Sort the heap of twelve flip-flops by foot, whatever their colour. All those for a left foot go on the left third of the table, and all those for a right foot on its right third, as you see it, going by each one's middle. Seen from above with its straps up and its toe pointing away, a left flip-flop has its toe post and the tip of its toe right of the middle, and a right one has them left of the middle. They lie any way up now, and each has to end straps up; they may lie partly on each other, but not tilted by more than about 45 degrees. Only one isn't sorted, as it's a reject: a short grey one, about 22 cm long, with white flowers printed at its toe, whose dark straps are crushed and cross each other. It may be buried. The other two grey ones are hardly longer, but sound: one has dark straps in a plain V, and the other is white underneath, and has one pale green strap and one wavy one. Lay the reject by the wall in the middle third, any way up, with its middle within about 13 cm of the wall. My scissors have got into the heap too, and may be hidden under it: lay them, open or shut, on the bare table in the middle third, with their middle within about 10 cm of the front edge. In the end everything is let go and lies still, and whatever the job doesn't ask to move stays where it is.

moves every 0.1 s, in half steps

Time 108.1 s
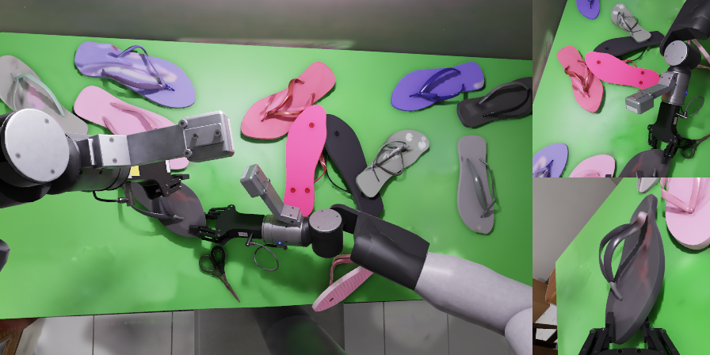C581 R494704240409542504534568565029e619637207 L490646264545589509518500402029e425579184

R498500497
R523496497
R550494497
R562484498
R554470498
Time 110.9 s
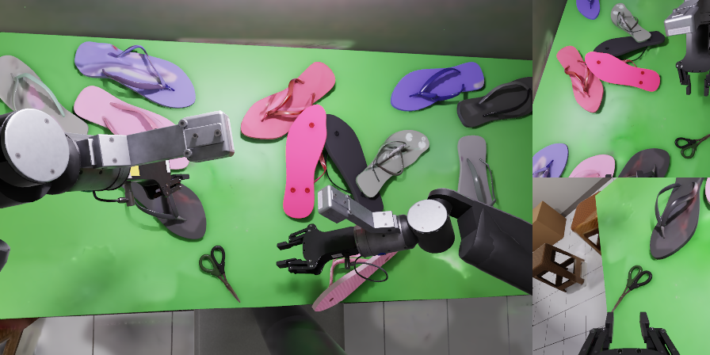C581 R535680225420555475514557581029e655615207 L490646264545589509518500402029e425579184

R558484483507480492500
R555486483508480491500
R541488484508478491500
R530492490507476492500
R525492493507476492500
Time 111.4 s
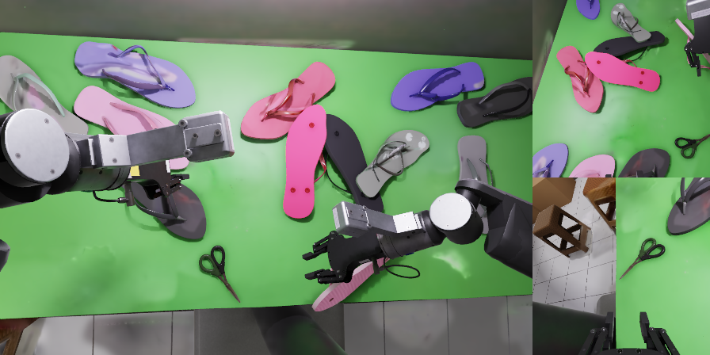C581 R547677220431562463501552585029e659608209 L490646264545589509518500402029e425579184

R525494493508478491500
R522494493507478492500
R521494489507476492500
R523498490507476492500
R523496490507478492500
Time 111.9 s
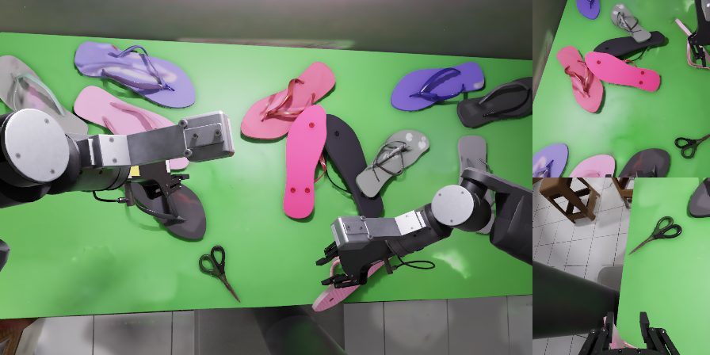C581 R554677218445570454488547587029e658604214 L490646264545589509518500402029e425579184

R523498490507478492500
R521500489507476492500
R521504489507476492500
R521504489507476492500
R520508487505476491500
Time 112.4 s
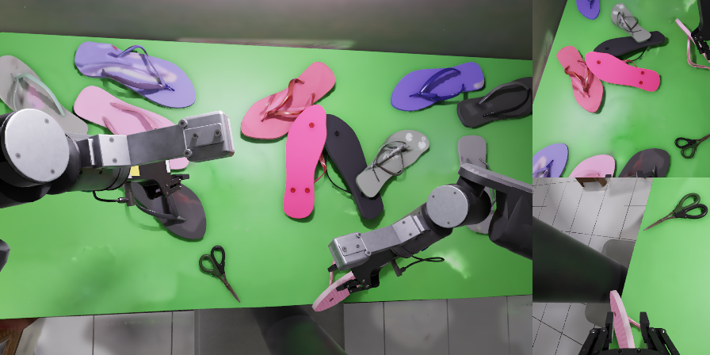C581 R560678215460576448473544586029e656601219 L490646264545589509518500402029e425579184

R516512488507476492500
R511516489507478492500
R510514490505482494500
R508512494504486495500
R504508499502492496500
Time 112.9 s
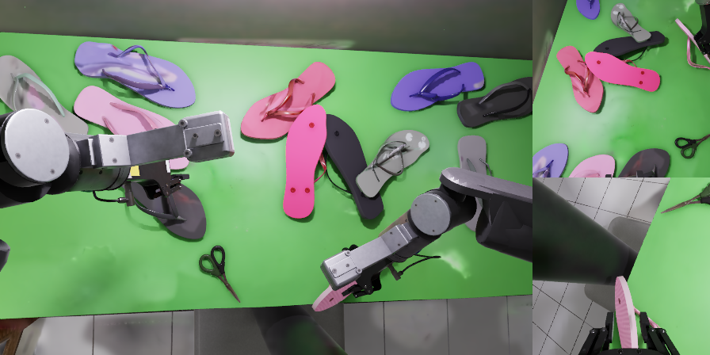C581 R563681212473580447463543582029e653600223 L490646264545589509518500402029e425579184

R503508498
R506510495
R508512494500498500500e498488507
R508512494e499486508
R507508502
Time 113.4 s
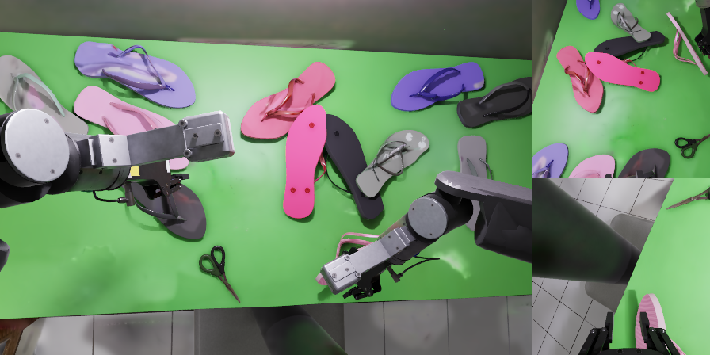C581 R564683210474580446462543582029e652599224 L490646264545589509518500402029e425579184

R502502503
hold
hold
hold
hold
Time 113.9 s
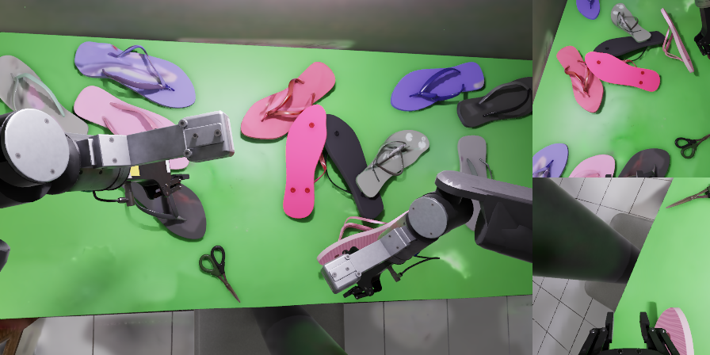C581 R565683211474580446462543582029e652598225 L490646264545589509518500402029e425579184

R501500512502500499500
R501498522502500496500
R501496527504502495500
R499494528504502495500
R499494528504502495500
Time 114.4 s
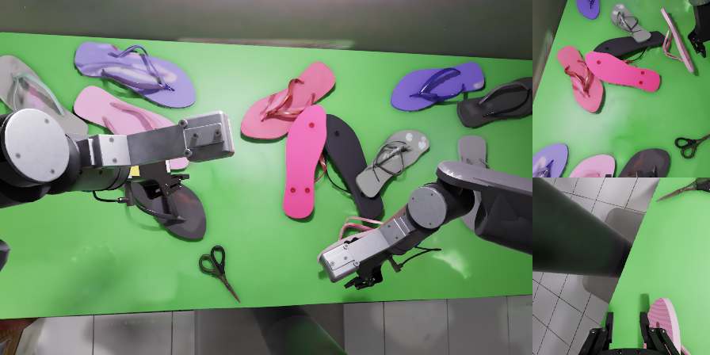C581 R565683216477582448464542583029e651597226 L490646264545589509518500402029e425579184

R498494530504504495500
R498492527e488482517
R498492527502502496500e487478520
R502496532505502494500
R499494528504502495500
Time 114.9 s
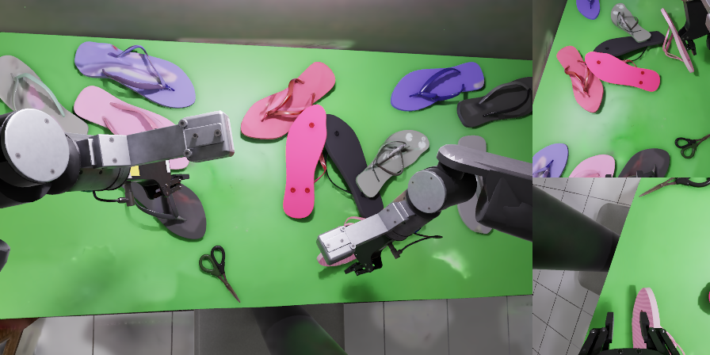C581 R565681223479584451468542585029e649594230 L490646264545589509518500402029e425579184

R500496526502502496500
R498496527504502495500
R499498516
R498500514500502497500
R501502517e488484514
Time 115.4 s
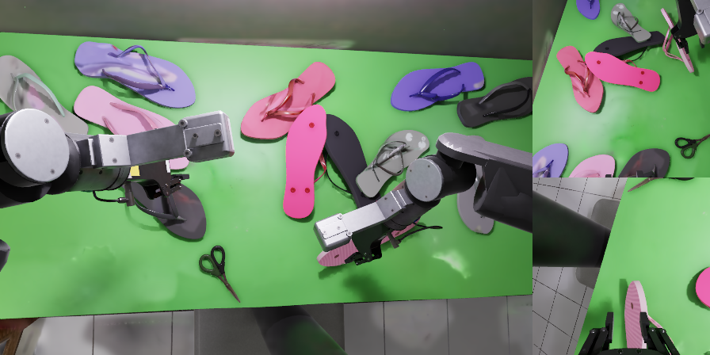C581 R565681227480585452472542586029e647593232 L490646264545589509518500402029e425579184

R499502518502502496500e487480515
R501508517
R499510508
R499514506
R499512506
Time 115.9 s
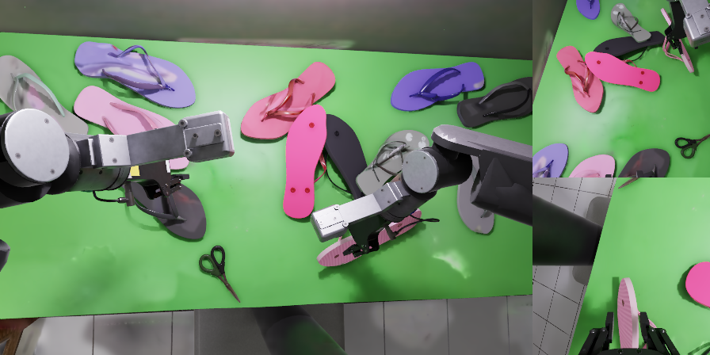C581 R565683231481586453473541587029e644591234 L490646264545589509518500402029e425579184

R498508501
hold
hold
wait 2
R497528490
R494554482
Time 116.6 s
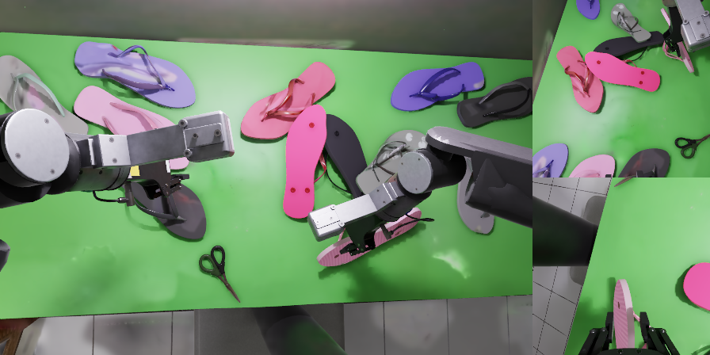C581 R564687230481587454473541587029e643593234 L490646264545589509518500402029e425579184

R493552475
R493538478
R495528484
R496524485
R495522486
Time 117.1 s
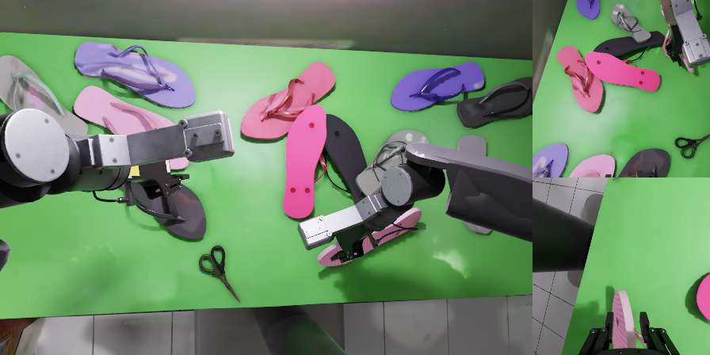C581 R563696226482586453473541587029e641598233 L490646264545589509518500402029e425579184

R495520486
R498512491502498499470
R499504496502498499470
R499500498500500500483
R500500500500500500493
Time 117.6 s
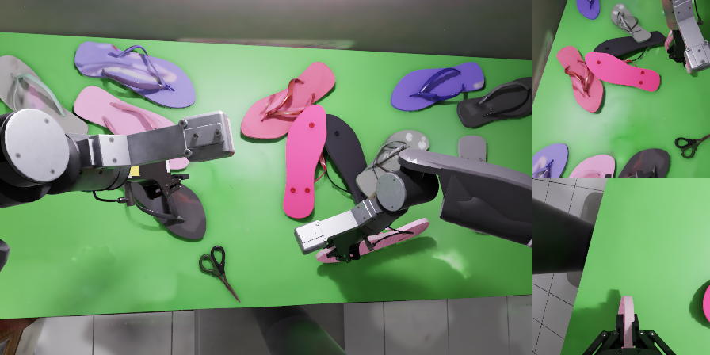C581 R563698224482587454473541587007e640600233 L490646264545589509518500402029e425579184

R500500500500500500494
R500500500500500500494
R500494500
R500490500
R500482500
R501474502
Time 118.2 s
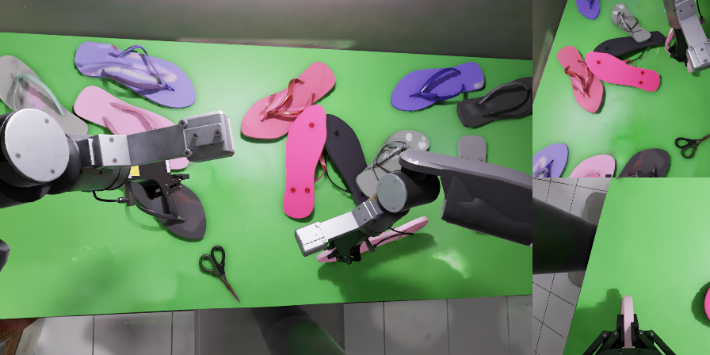C581 R563696224483587453472541587006e641599233 L490646264545589509518500402029e425579184

R500446503
R500422503
R499446506
R499482506
hold
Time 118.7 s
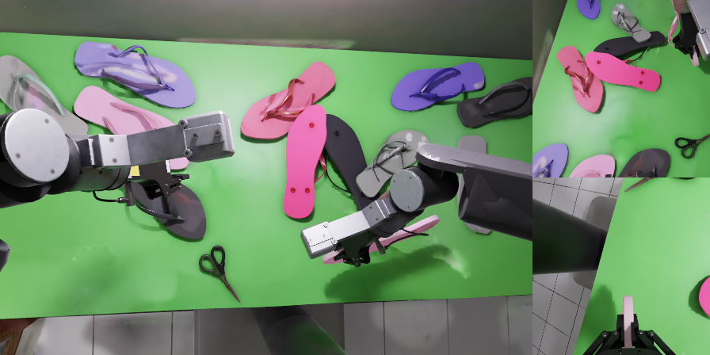C581 R562686225482587454472541587006e644593233 L490646264545589509518500402029e425579184

hold
R527492515506510495495
R552486528514518492495
R562482538517522492495
R561480536518522491495
R562482538517522489495
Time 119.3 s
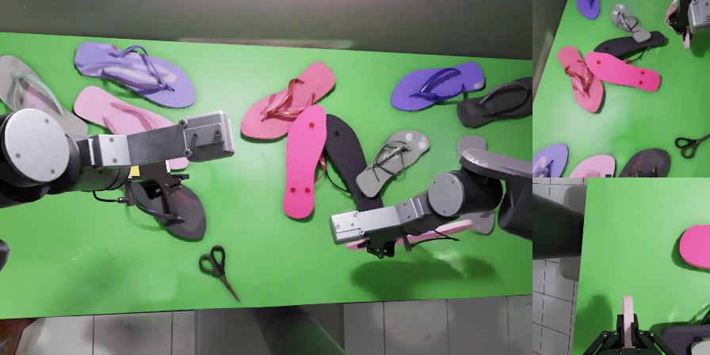C581 R575683232483593468490531595006e655589226 L490646264545589509518500402029e425579184

R561482536517522489495
R562484538518522491495
R561484536517520492495
R564488537517522489495
R562490538517522489495
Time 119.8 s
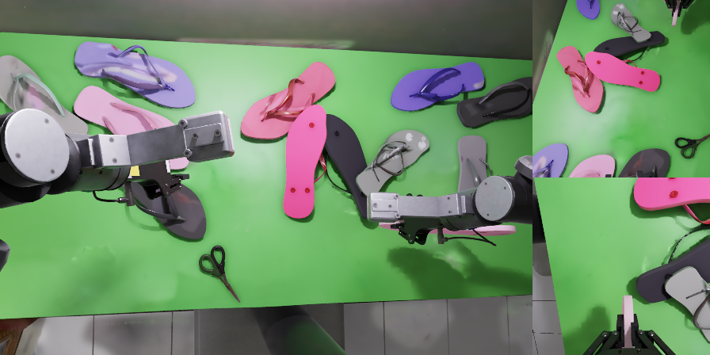C581 R591680241488598486511516598006e665585216 L490646264545589509518500402029e425579184

R562492535518522491495
R562494535518522491495
R562498531515522491495
R563500532515522491495
R564502531515522491495
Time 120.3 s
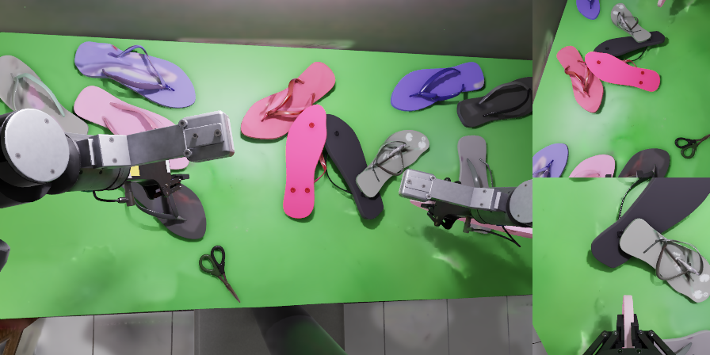C581 R608679252496600504531497595006e671583206 L490646264545589509518500402029e425579184

R564502531515522491495
R563502530515522491495
R563502530514522489495
R564504531514522489495
R564504534517522489495
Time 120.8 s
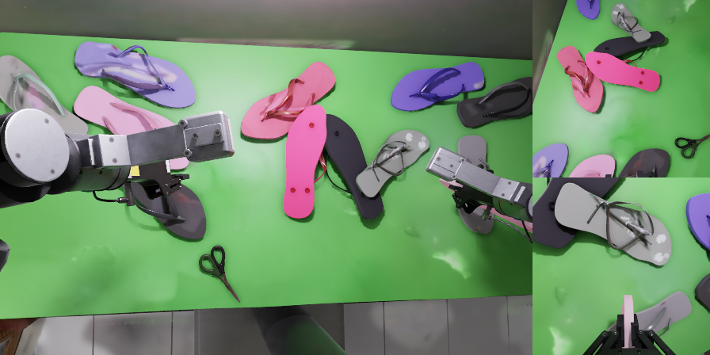C581 R623679261507598519548479586006e673584199 L490646264545589509518500402029e425579184

R567504532517522489495
R566506530515522491495
R567506532515522491495
R566504533515522491495e502496496
R567504532514522489495e502498499
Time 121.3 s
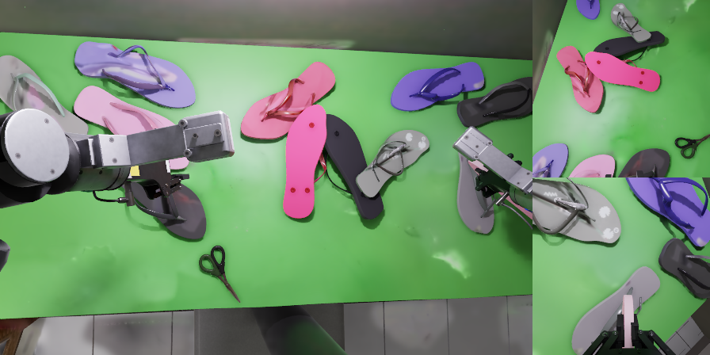C581 R640680269521593531560463570006e674584196 L490646264545589509518500402029e425579184

R568500536516522488495
R564502537517522489495
R562506531515520491495
R560506532515520491495
R563504532515522491495
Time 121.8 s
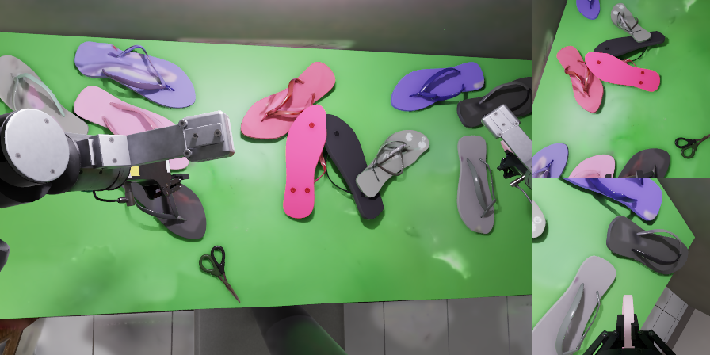C581 R657680279537584539568447550006e674587196 L490646264545589509518500402029e425579184

R561504534515522491495
R562504535517520489495
R560508535517520489495
R560512532515522491495
R557522532515522491495
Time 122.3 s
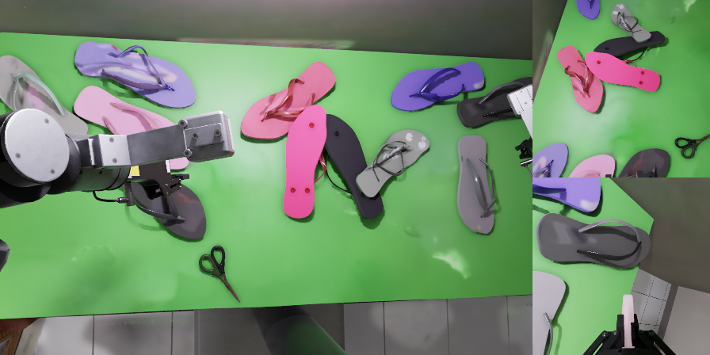C581 R674681288553573543570434527006e671592200 L490646264545589509518500402029e425579184

R556532530517522489495
R536552518515520491495
R520566510515520491495
R504562502511514494495
R498552497505508496495
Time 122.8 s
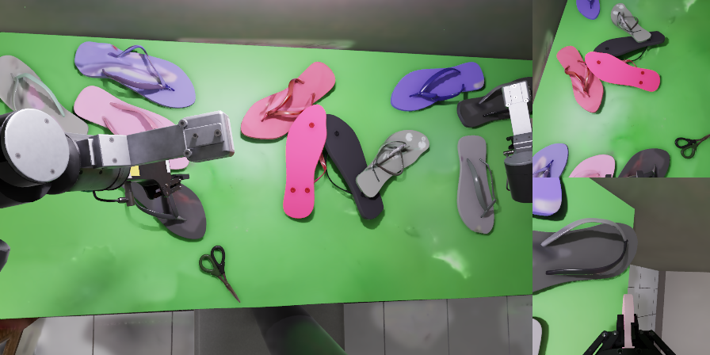C581 R681693292565563543567426507006e665602206 L490646264545589509518500402029e425579184

R499536498
R499532498
R499518498500500500525
R499508498498500501525
R500502500500500500518
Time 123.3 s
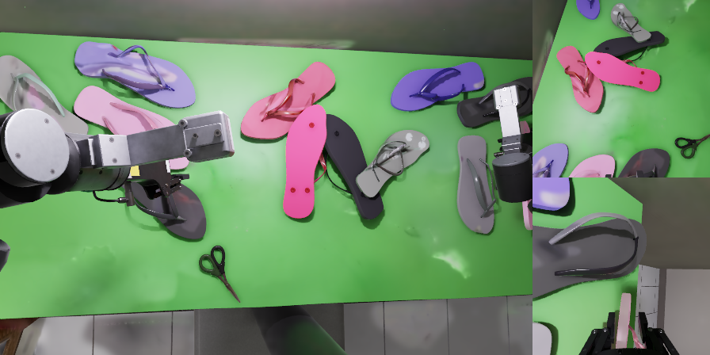C581 R681698292566562542567426506027e662606207 L490646264545589509518500402029e425579184

hold
hold
hold
hold
R487522493
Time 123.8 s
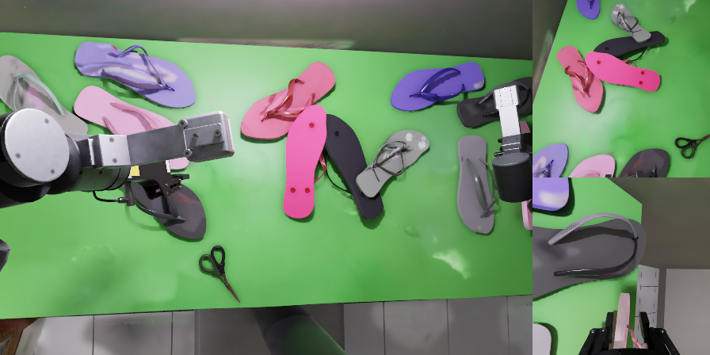C581 R681699292566562542567426505029e662606207 L490646264545589509518500402029e425579184

R475546484
R458528472
R452496467
R463462478
R479442486
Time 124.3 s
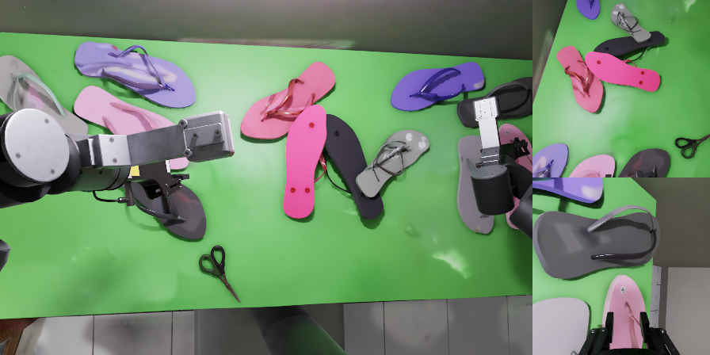C581 R671699285566562542566425506029e662608206 L490646264545589509518500402029e425579184

R494430495
R496428501
R498426501
R498426501e522478476
R500454503e512492483
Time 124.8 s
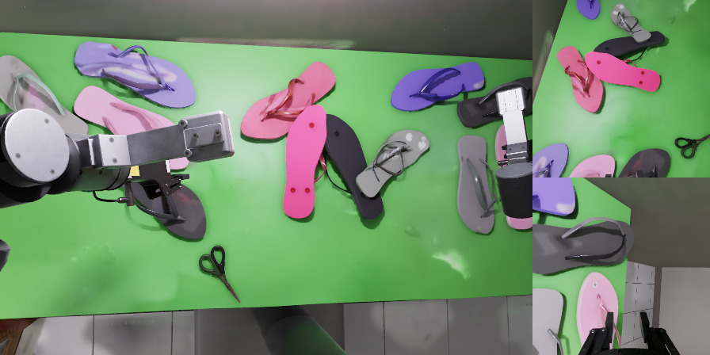C581 R670682285566562542566425505029e667601202 L490646264545589509518500402029e425579184

R502486499
R502502496
hold
hold
R473500491496500508507
R444500483492498516507
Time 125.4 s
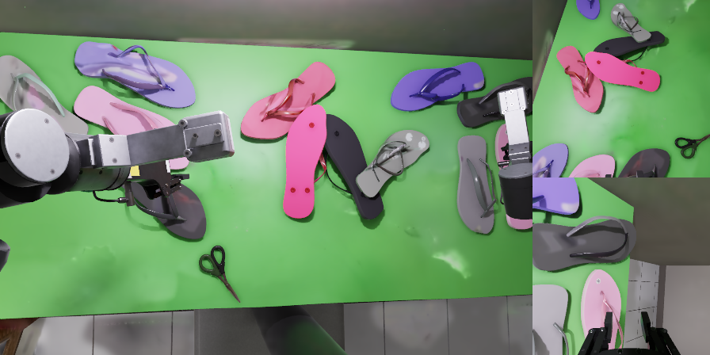C581 R666682284563566541570429507034e668601201 L490646264545589509518500402029e425579184

R429500484492496519500
R432498484493496518500
R432498484493496518500
R429500484492496516500
R431500485492496516500
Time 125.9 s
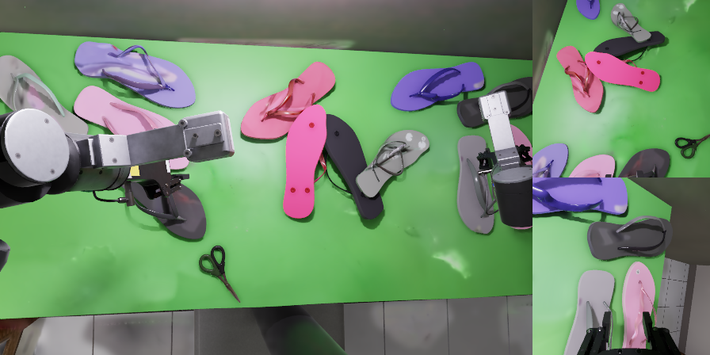C581 R649682278551578536580441514036e667601201 L490646264545589509518500402029e425579184

R426500486492496519500
R429498487493496518500
R427496488493496518500
R425498485492496519500e495492519
R426498486495496519500e494488522
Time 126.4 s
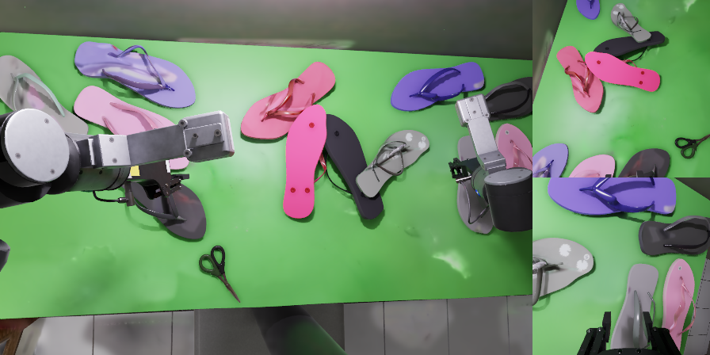C581 R631683273536588530588457520036e666602204 L490646264545589509518500402029e425579184

R429496489493494518500
R428498485493494518500
R425498485493496518500
R427500483492496519500
R426498486492496519500e490490526
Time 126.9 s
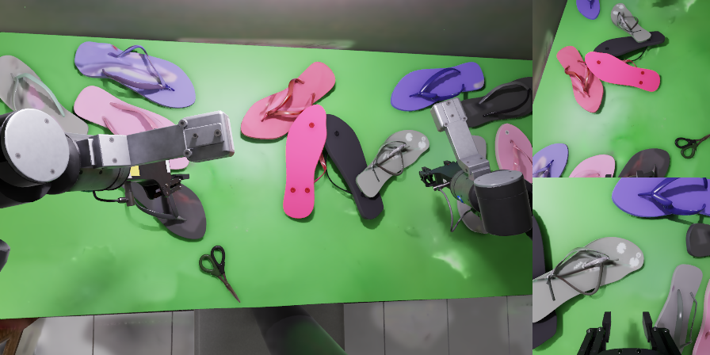C581 R613684268520595524593474526036e664603208 L490646264545589509518500402029e425579184

R428498485492496519500e489486529
R429496489495496516500
R429498487493496518500
R425500482492494519500
R428498482493496518500e486496524
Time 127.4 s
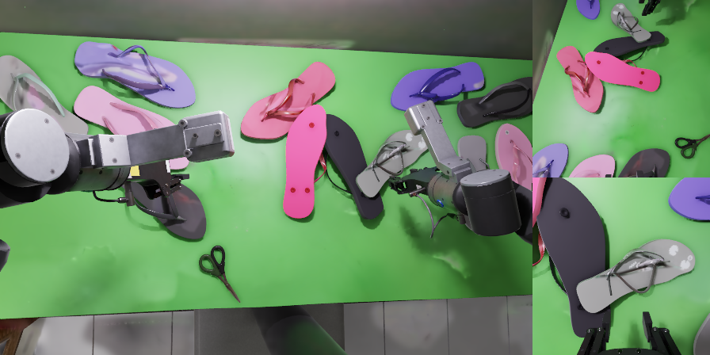C581 R595684263504598517595491530036e661602212 L490646264545589509518500402029e425579184

R428500482492496519500e484494525
R433500486492496516500
R449502489492496516500
R460504491492496519500
R471504495492498516500
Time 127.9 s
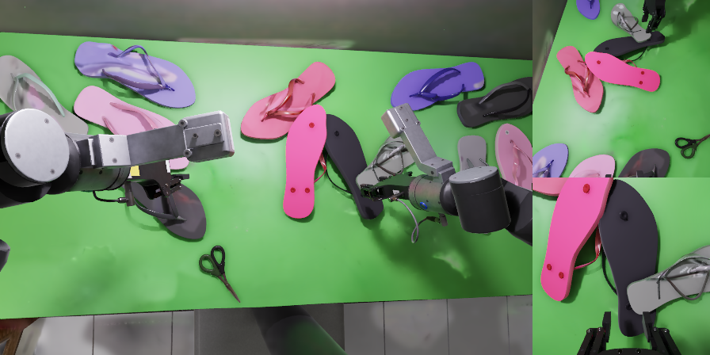C581 R581684259487599510594509533036e658603215 L490646264545589509518500402029e425579184

R475506494492498516500
R475506494491498517500
R477506493491498517500
R478508494492498516500
R478510494492498516500
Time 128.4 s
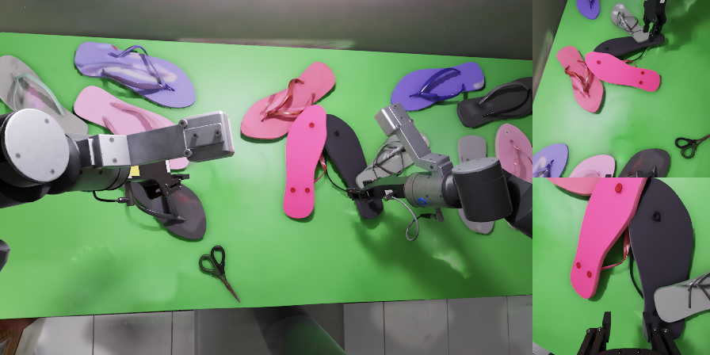C581 R573686257471596501590527535036e658604214 L490646264545589509518500402029e425579184

R478510494491498517500
R477510493491498517500
R475512494492498516500
R474514492492498516500
R474514492491496517500e493502508
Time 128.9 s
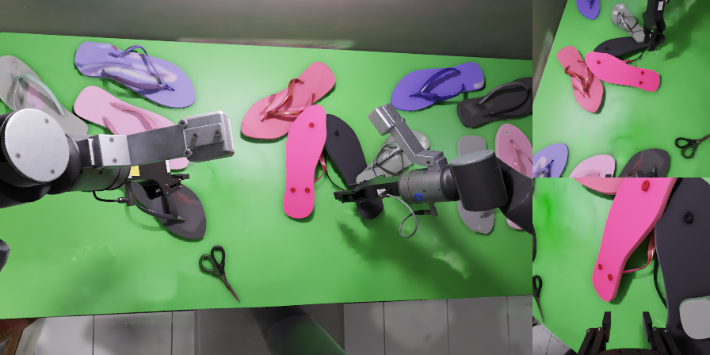C581 R567688255455589493583544534036e658606213 L490646264545589509518500402029e425579184

R477516493491496517500e492502509
R482516496493498513500
R482512496494498512500
R485510494493498510500
R492508496496500505500
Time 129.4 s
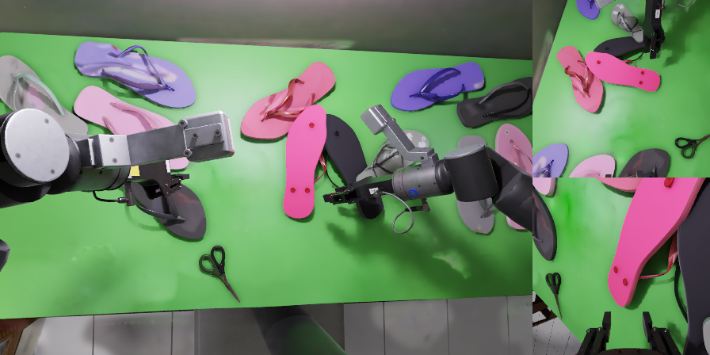C581 R563691254446583487577555533036e656608215 L490646264545589509518500402029e425579184

R492508499
R486506495498498501500e493494513
R485508497e492494516
R487506500
R490502500
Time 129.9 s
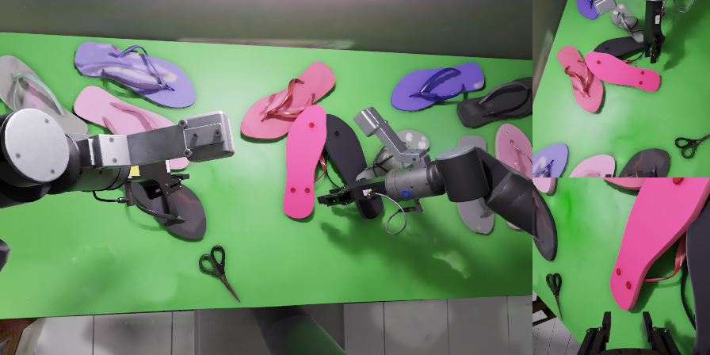C581 R560693253445582486576556533036e654608216 L490646264545589509518500402029e425579184

R497502500
hold
hold
R487526500
R478552497
R474552490
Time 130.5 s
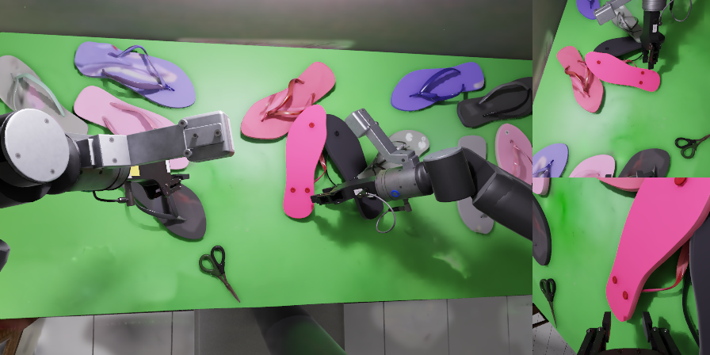C581 R557699254445583486576556533036e651610217 L490646264545589509518500402029e425579184

R479538489
R482526493
R484522492
R485522494
R484522495
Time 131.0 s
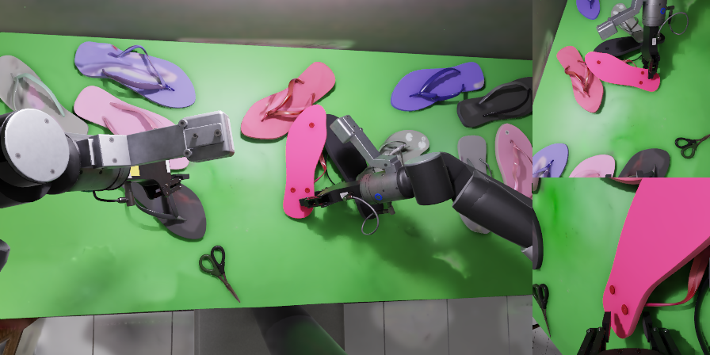C581 R553706252445583486576556533036e647614218 L490646264545589509518500402029e425579184

R489512496498500501463
R495504496498500501463
R500502500500500500477
R503504500502500499490
R506504501502500499491
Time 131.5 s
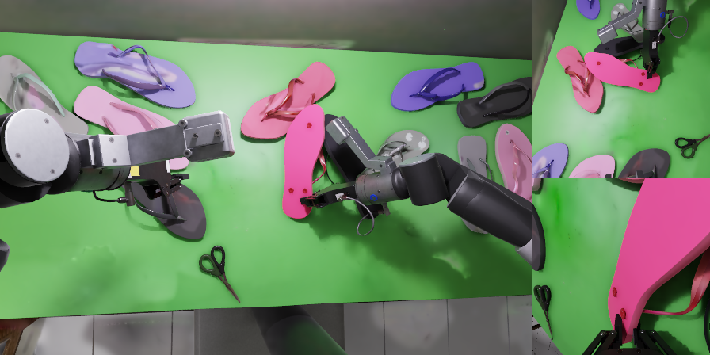C581 R552706252444582486575557533010e646615219 L490646264545589509518500402029e425579184

R506504501499500498491
R506504501
R506498501
R504494499
R504486499
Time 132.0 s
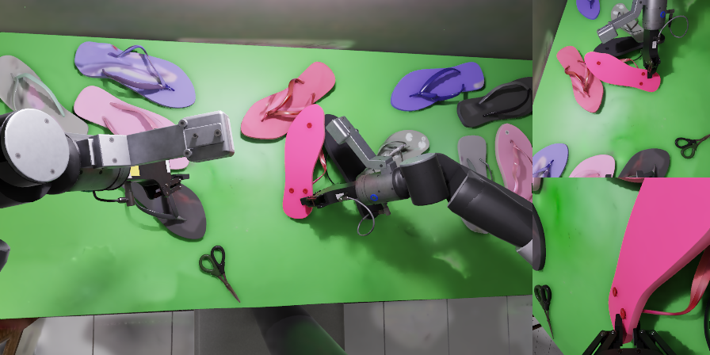C581 R552705251445582485576557532009e646614219 L490646264545589509518500402029e425579184

R503478500
R502448503
R501422504
R496442508504500502495
R496476505
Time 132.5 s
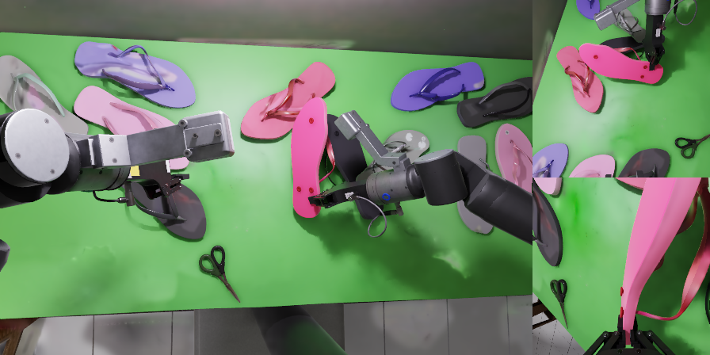C581 R553695252445583486576556532004e650611218 L490646264545589509518500402029e425579184

R497494500
R497496500
R497496500
R497496500
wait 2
R506480501
R514464502
R520456507506496498497
